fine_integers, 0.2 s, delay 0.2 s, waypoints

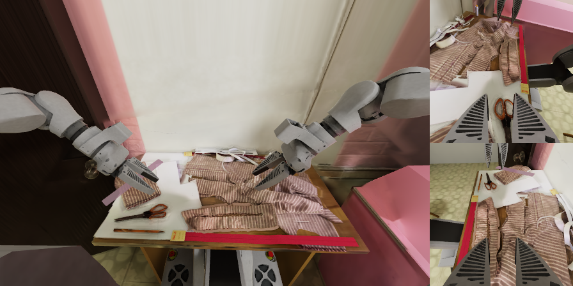R 157 -111 130, 2 62 -79, 100 -5 -1, 54. L 148 233 116, -10 -67 -73, -97 -9 22, 53. Base. Camera -231 26 549, 82 1 -58, 0 -100 0
15674,-11133,12996,-18926,-17847,-6403,5438,14832,23344,11606,18854,-15781,5023,5275,0,0,0

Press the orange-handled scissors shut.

15732,-11040,13095,-18903,-17869,-6475,5450,14415,23342,11177,18854,-15781,5023,5476,-28,-36,-6
